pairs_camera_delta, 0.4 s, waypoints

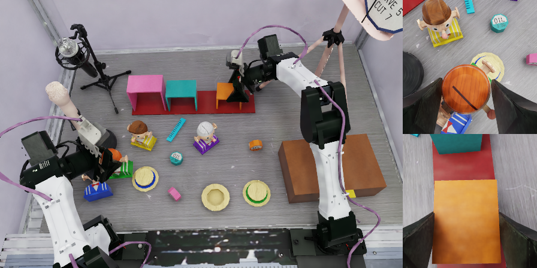R 99 -149 1098, -84 20 50, 8 -87 49, 70. L -246 63 876, 58 -33 74, 75 56 -35, 56. Camera 957, -4 -49 -87

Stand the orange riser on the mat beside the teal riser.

R: position x=-54 y=-18 z=-37 rotation rx=+4.6 ry=-3.3 rz=-2.7 grip=-41 | L: position x=+0 y=+0 z=+0 rotation rx=+0.1 ry=+0.0 rz=+0.1 grip=-40
